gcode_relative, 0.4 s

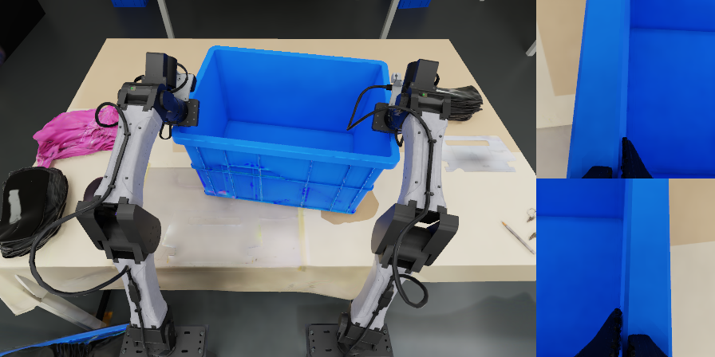R 486 -342 287, 62 -8 -78, -16 -99 -3, 5. L 514 182 287, 62 -10 -78, -14 -99 2, 5. Camera -81 -23 849, 57 -1 -82, -1 -100 1

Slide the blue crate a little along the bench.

T1 G91 G1 X0.6 Y11.1 Z12.5 A0.1 B0.4 C1.1 S0.0
T2 G91 G1 X-11.7 Y12.0 Z12.6 A-0.1 B0.3 C0.9 S0.0
